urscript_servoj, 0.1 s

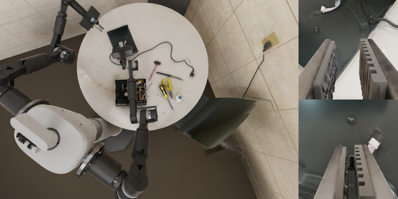R joints -47 112 52 -41 19 37 -10, 637 202 68, 53 56 -64, 73 -69 0, 5. L joints -131 -89 78 -71 -41 111 80, 629 368 139, 5 -71 -71, -100 -7 -1, 15. Camera 298 -293 1338, 10 7 -99, 58 -81 0
servoj([-0.8263, 1.9498, 0.9050, -0.7152, 0.3360, 0.6421, -0.1692]) # right
rq_move(240) # right
servoj([-2.2848, -1.5506, 1.3560, -1.2472, -0.7152, 1.9349, 1.3982]) # left
rq_move(208) # left

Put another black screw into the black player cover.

servoj([-0.8274, 1.9562, 0.9056, -0.6978, 0.3339, 0.6265, -0.1719]) # right
rq_move(255) # right
